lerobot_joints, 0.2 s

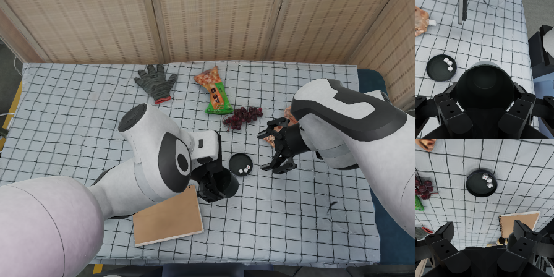R joints 0 -3 -3 -148 50 128 0, 412 -161 160, -3 60 -80, -100 -7 -2, 85. L joints -31 -7 -1 -153 -57 141 54, 320 -45 166, -15 -53 -84, -98 -4 20, 72. Camera 154 -18 874, 38 1 -93, 4 -100 0
{"right_j1.pos": -0.5, "right_j2.pos": -2.6, "right_j3.pos": -2.7, "right_j4.pos": -148.0, "right_j5.pos": 50.1, "right_j6.pos": 128.4, "right_j7.pos": -0.3, "right_grip.pos": 100, "left_j1.pos": -31.3, "left_j2.pos": -7.5, "left_j3.pos": -1.3, "left_j4.pos": -152.9, "left_j5.pos": -56.8, "left_j6.pos": 140.7, "left_j7.pos": 53.7, "left_grip.pos": 85}

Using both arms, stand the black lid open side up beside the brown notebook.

{"right_j1.pos": 2.1, "right_j2.pos": -3.0, "right_j3.pos": 1.6, "right_j4.pos": -150.5, "right_j5.pos": 38.9, "right_j6.pos": 141.2, "right_j7.pos": 13.8, "right_grip.pos": 100, "left_j1.pos": -31.5, "left_j2.pos": -5.3, "left_j3.pos": -8.6, "left_j4.pos": -152.3, "left_j5.pos": -31.2, "left_j6.pos": 145.9, "left_j7.pos": 26.0, "left_grip.pos": 38}
